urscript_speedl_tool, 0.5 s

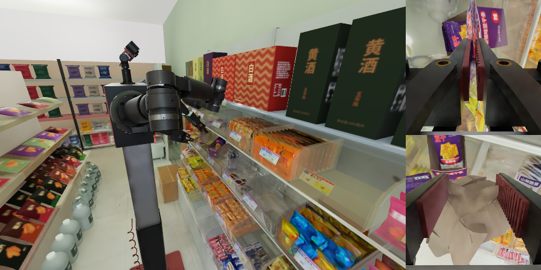R 9 392 1161, 52 73 45, 66 0 -75, 46. L -68 497 1230, 77 45 44, -40 89 -22, 4. Camera 700, 0 34 94, 100 0 0

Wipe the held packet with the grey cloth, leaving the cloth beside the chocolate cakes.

speedl(in_tool([-0.026, -0.004, 0.032, 0.04, -0.02, -0.03]), a=5) # right
rq_move(131) # right
speedl(in_tool([0.000, 0.000, 0.000, 0.00, 0.00, 0.00]), a=5) # left
rq_move(255) # left
